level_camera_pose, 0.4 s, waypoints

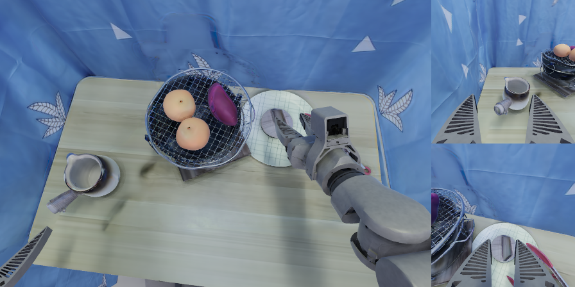R 161 536 225, -11 68 73, 99 0 15, 54. L -443 494 -29, 9 44 90, 100 0 -10, 118. Base. Camera 679, -5 95 30, 100 5 0
R540634306489568573599500515054 L389623243509544590600500490118 B500500500

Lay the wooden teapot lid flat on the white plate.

R541622299490568572599500515070 L389623243509544590600500490120
